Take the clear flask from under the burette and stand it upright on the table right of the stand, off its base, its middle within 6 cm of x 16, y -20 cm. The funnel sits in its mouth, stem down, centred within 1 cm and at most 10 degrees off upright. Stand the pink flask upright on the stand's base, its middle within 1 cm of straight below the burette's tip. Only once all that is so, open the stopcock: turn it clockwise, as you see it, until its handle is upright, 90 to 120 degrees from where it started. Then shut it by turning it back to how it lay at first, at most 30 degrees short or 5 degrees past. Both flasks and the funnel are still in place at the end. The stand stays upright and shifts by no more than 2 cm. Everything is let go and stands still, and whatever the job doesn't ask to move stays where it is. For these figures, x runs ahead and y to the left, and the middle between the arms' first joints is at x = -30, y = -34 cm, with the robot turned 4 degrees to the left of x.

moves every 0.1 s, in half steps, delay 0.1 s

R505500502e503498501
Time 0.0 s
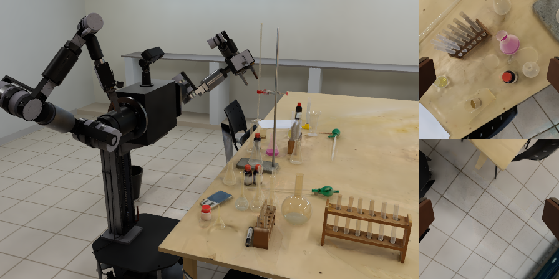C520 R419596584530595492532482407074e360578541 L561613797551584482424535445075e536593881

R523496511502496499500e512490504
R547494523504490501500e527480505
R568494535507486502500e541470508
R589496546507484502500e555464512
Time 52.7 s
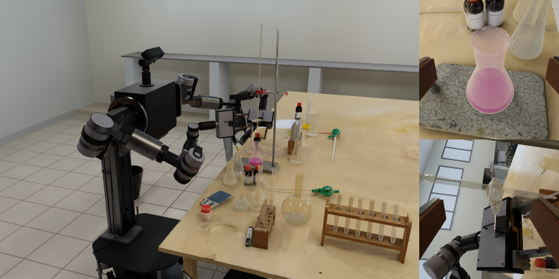C520 R550648731592500538506599488063e474675623 L565679747480558421403500524073e543659877

R490482495500500500511e492516507
R490482497500500500509e489522510
R495492498
hold
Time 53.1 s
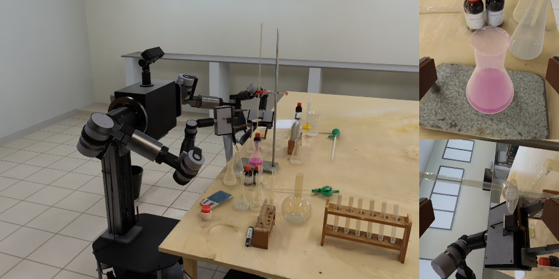C520 R548645730592500538505599487074e474676623 L565679747480558421403500524073e543659877

hold
hold
hold
hold
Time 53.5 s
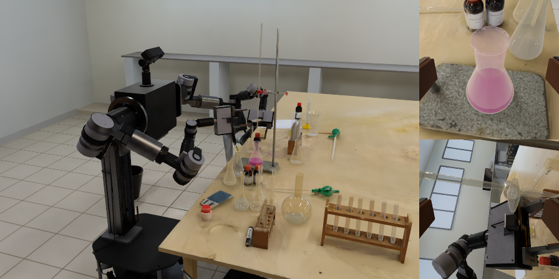C520 R548645730592500538505599488074e474676624 L565679747480558421403500524073e543659877

hold
hold
hold
hold
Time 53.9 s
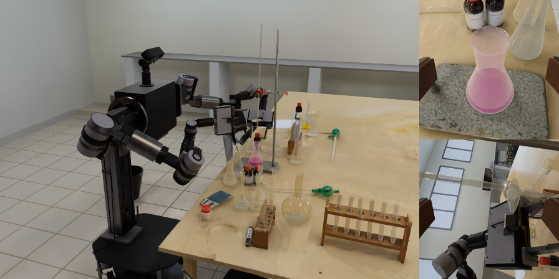C520 R548645730592500538505599487074e474676624 L565679747480558421403500524073e543659877

hold
hold
hold
hold
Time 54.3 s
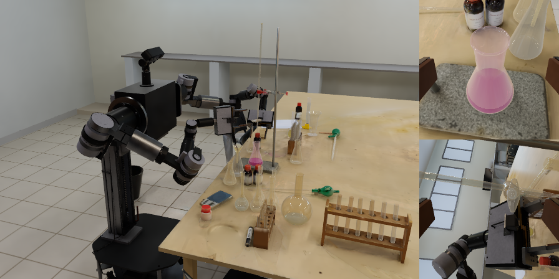C520 R548645730592500538505599487074e474676624 L565679747480558421403500524073e543659877

done
